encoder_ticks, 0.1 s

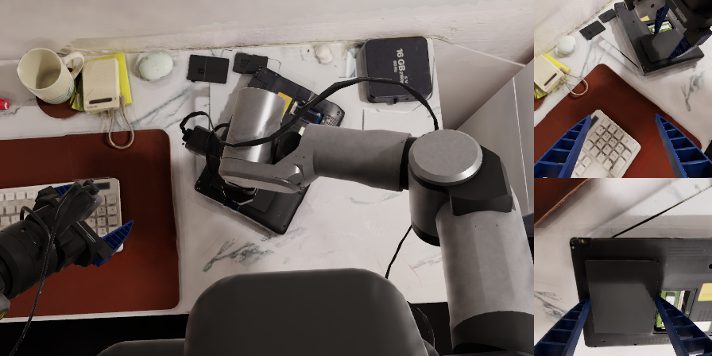R joints -69 -19 80 -73 116 -68 102, 338 13 53, 3 7 -100, 87 -49 0, 80. L joints 5 87 -39 -124 -130 -10 -91, 283 236 146, 45 -50 -74, -74 -67 1, 79. Camera 117 -7 1188, 19 -1 -98, -5 -100 0
1262,1831,2958,1219,3371,1270,3206,80,2099,3043,1606,634,565,1929,1015,79

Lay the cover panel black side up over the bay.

1263,1827,2958,1215,3370,1274,3210,93,2099,3043,1606,634,565,1929,1015,80
